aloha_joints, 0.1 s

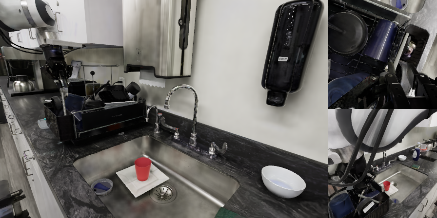R joints 17 15 35 -104 -22 106 -52, 428 396 268, 9 -26 -96, -94 -33 0, 24. Camera 206 -458 399, 69 67 -28, 71 -71 4
[0.294, 0.263, 0.603, -1.810, -0.383, 1.851, -0.901, 0.27]

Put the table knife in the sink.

[0.322, 0.335, 0.598, -1.726, -0.407, 1.829, -0.888, 0.27]
